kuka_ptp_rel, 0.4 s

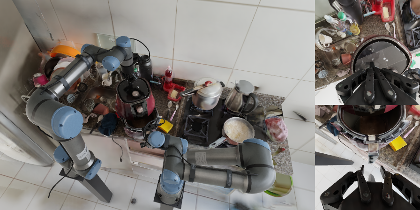R joints 5 -25 -155 -78 69 60, 212 -133 129, 34 22 -91, 53 -85 0, 55. L joints -101 -95 -86 -89 90 8, 491 74 330, 1 0 -100, -34 -94 0, 0. Camera -301 -312 1227, 59 15 -79, 25 -97 0

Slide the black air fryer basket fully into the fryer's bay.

R: PTP_REL {A1 -3.29, A2 -3.98, A3 -1.66, A4 6.80, A5 0.67, A6 -3.39}
R: GRIP(54.0)
